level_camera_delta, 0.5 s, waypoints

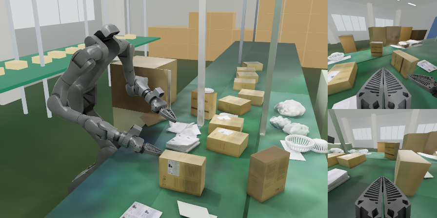R -11 782 1443, 92 37 -11, -12 0 -99, 0. L 59 656 1609, 62 39 -68, -74 1 -67, 0. Camera 893, 0 34 94, 100 0 0

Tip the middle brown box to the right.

R543494548499500499501 L516506558500492500500
